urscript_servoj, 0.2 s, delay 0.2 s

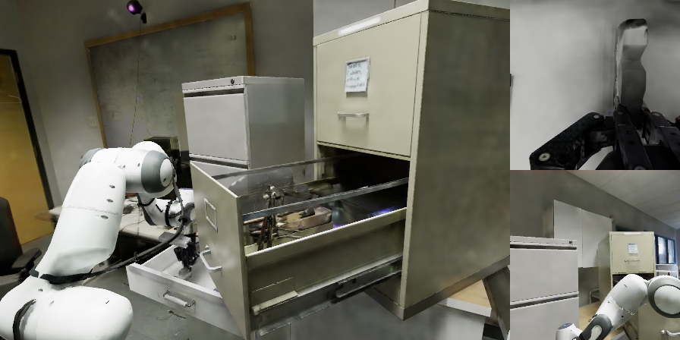R joints 20 34 7 -108 -1 134 22, 537 284 -83, -12 2 -99, -9 100 3, 15. Camera -168 -551 589, 81 54 -24, 54 -84 -5
servoj([0.3447, 0.5904, 0.1231, -1.8774, -0.0170, 2.3464, 0.3781])
rq_move(212)

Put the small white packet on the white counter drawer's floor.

servoj([0.3530, 0.6347, 0.1174, -1.8495, -0.0236, 2.3745, 0.3918])
rq_move(147)
